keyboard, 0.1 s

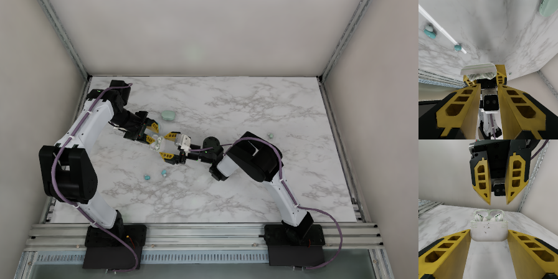R -156 842 462, -98 -8 19, 21 -20 96, 58. L -183 790 474, 57 82 3, 33 -25 91, 27. Camera 956, 1 86 50, 100 -1 0

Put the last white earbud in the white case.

R> x11 L> x1
